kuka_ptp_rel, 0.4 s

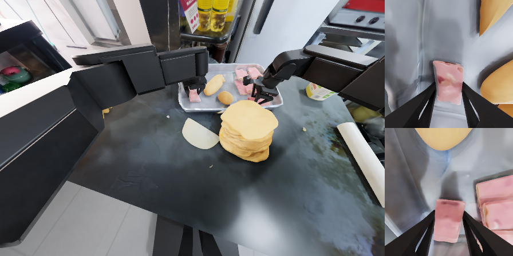R joints -71 46 81 -72 -70 56 71, 587 -273 17, -2 12 -99, 99 -13 -4, 52. L joints 73 -5 -86 69 90 80 -70, 633 20 16, 5 3 -100, 28 -96 -1, 47. Torso joints 40. Base. Camera 218 25 395, 50 0 -87, 0 -100 0

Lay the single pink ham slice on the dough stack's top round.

R: PTP_REL {A1 -6.62, A2 0.00, A3 4.52, A4 -0.39, A5 -5.57, A6 -0.10, A7 2.15}
R: GRIP(47.8)
L: PTP_REL {A1 4.25, A2 0.11, A3 -1.03, A4 2.26, A5 0.93, A6 1.44, A7 -2.67}
L: GRIP(43.4)
